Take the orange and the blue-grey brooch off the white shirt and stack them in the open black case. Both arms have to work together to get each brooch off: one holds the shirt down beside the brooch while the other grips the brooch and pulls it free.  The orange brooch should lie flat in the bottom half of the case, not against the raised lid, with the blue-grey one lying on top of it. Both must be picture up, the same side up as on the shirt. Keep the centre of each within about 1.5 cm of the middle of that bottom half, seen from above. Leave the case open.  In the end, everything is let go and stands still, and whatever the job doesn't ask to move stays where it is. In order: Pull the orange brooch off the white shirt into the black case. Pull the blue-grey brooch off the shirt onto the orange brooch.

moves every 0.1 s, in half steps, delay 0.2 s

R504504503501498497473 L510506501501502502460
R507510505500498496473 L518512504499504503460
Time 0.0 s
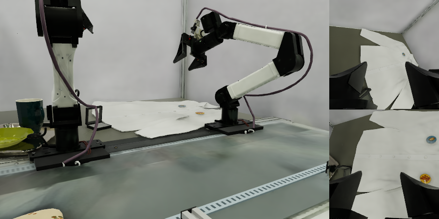C511 R518507552434540564575536555087 L419482524500513599585447507087

R519526513501492490481 L544526509499510507460
R525540516503488485500 L570532514501514513460
R541566523506478474500 L602548518503522521460
R546580525506468467500 L617552521508524526471
R550592527507458459500 L625550526512526530493
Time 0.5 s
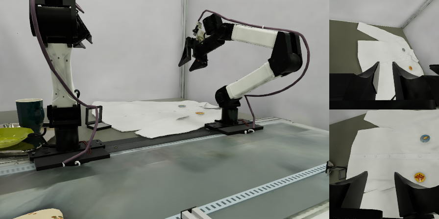C511 R524512557439544566579532552060 L429491526508520598586449504006

R550600527507450455500 L626548532516526532500
R543612524506446458500 L625546538518524531500
R543620524508446461500 L625554542515524531500
R538618522511452471500 L626554544515524531500
R534608527515458478500 L628550545518524529500
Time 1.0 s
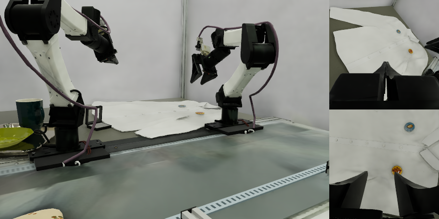C511 R537530564444559558578515561060 L455507528526525593591461485000

R521584529519466485500 L630548544519526526500
R515564531522470490500 L634550542518528524500
R505538529524476493500 L635548544517532527500
R501522527521482497500 L638542549519534526500
R496504521518486499500 L642528560522536522500
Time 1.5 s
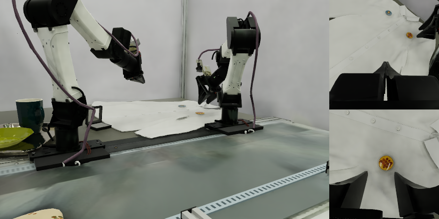C511 R544552566444568547568507573060 L481527533540534585591477467000

R493496516514488501500 L646522567524536519500
R491492509511490503500 L641528572523530512500
R491494505506492503500 L639538571521524509500
R491496500505494504500 L627538566519520505500
R488496500502494503500 L614532564518518504500
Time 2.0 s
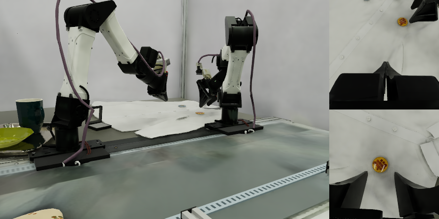C511 R545555569444567548565500576060 L508548542550543575585493447000

R491498500502494503500 L593514560519516501500
R495500498 L580502556518514499500
R496500500 L561488544517512497500
L551480533516510496500
L541472520513510495500
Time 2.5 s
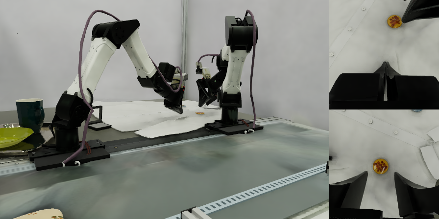C511 R544554569442566548563500577060 L521560550553545572581498441000

L536468514512508493500
L532464512512508493500
L531466510512508493500
L531466510512508493500
L531466510512508493500
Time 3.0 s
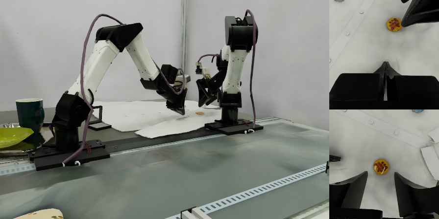C511 R544554569441565548563500578060 L523562552553545572580499440000

L528468509510508494500
L519478505506506494500
L508490502
hold
L497504499
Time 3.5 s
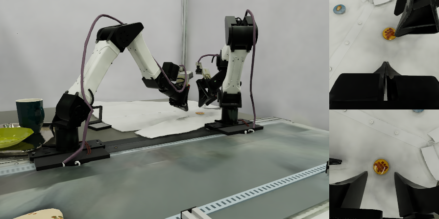C511 R544554569441565547563500578060 L527557553557540572578500438000

L497506502
L497504502
L497504502
hold
hold
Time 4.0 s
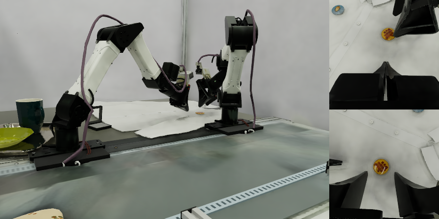C511 R544554569441565547563500578060 L528558553558540571578500437000

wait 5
R498506501 L502506503
R495512503 L508512509
R488526507 L514526517
R481538511 L516540521
R484540512 L512548516
R488532516 L506546510
R495522519506506499500 L503532505
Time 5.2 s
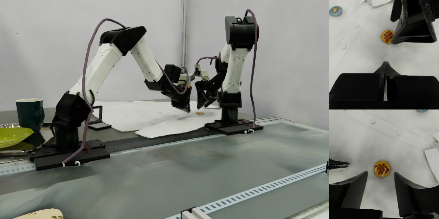C511 R542558569440566546562501579060 L530561556558540571578500437000

R496516518509504500500 L505518504
R497514515507504501500 L500518500
R499516510 L499518498
R499510507 L496518497
R498504505 L497518495
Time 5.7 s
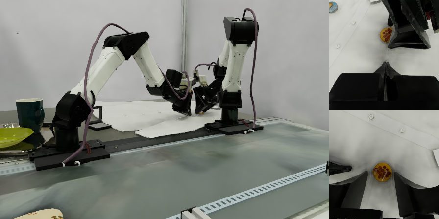C511 R541564571441566546563501578060 L531564557558539572578500437000

R500500504 L497518495
R499500503 L495518496
L495518496
L495518496
L496518493
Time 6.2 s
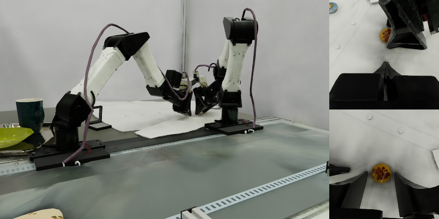C511 R541564571441565548563500578060 L531564558558538572578500437000

L494516494
L494516494
L494516494
L494516494
L494516494
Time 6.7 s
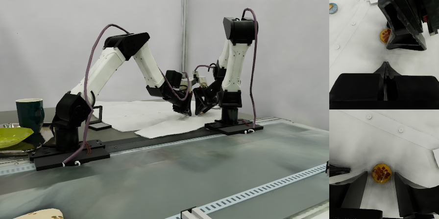C511 R541564571441565548564500577060 L531565558558537572578500437000

L494514494
L496514493
L496514493
L494514494
L494514494
L494514494
L496514493
L495514496
L495512496
L495512496
L497512495
L497512495
L495512496
R500500500500500500470 L495512496
R500500500500500500470 L495512496
R500500500500500500478 L497512495
R500500500500500500488 L497512495
R500500500500500500488 L497512495
R500500500500500500488 L495512496
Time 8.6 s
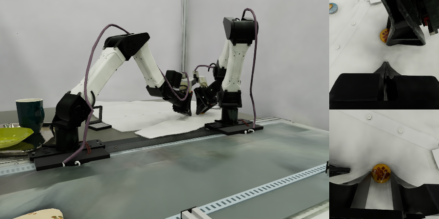C511 R541564571441565548564500577042 L531565558558537572578500437000

L495512496
L495512496
L497512495
L497512495
L495512496
L495512496
L495512496
L497512495
L495512496
L495512496
R500492500 L495512496
R500486500 L497512495
R500474500 L497512495
R498464501 L497512495
R497452504 L495512496
R498438508 L495512496
R499430507 L495500496
R498428501 L497490495
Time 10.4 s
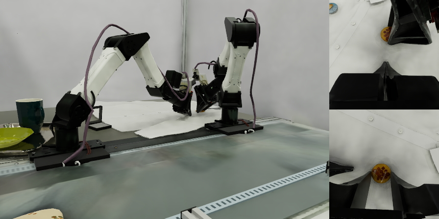C511 R541560571442565549564499577042 L531565558558537572578500437000

R498432497494498501490 L497458495
R499434494493496499490 L497426495
R496440489491496500490 L488378500
R495438487491496500490 L483334507
R486442478494494501490 L445320538509488495500
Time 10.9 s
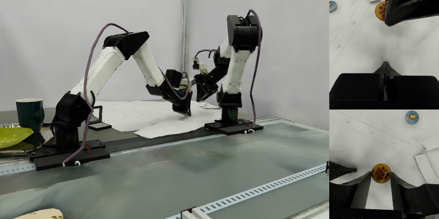C511 R541548573442564550564498577042 L530565557557541571578500437000

R478444473496494500490 L415304569518478487500
R464454456496494500490 L384296600529470482500
R454460448496494500490 L367296614532466480500
R440470435495498498490 L365304610535466480500
R434476427493500499490 L369312601534466483500
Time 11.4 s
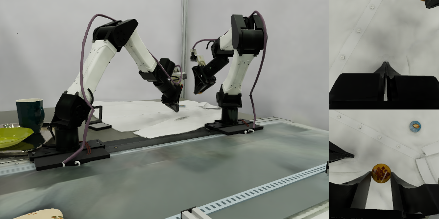C511 R536539568439564546559498581042 L513558558546556569583500445000

R429482423493504499490 L370312596537468484500
R436492426492510498490 L368308595538466486500
R440500430491516496490 L363298595542464485500
R442504438490520494490 L359290595545462486500
R440498442494522497490 L353288589546464488500
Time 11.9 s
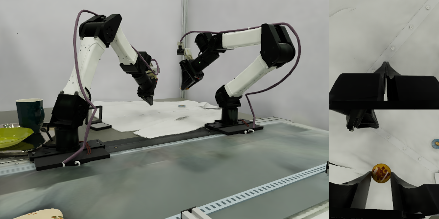C511 R519533551432562538547497588042 L483554570529560575593500464000

R430492445499522498490 L350290584546466488500
R410480438503522501490 L346294577545468491500
R389462434506520506490 L346300568546468492500
R372448427506522515490 L360304561545472495500
R364444425506522519490 L375308554546476497500
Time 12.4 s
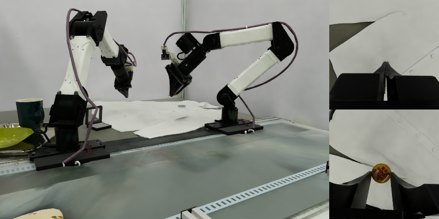C511 R505537530435570529540498592042 L452546578511560579599500486000

R354450424505518520490 L402310550547480499500
R348458425504512519490 L419314548547484499500
R337472438503512521490 L445322545547490501500
R332490445502510520490 L460324543547492501500
R341508466501510518490 L479328544547496501500
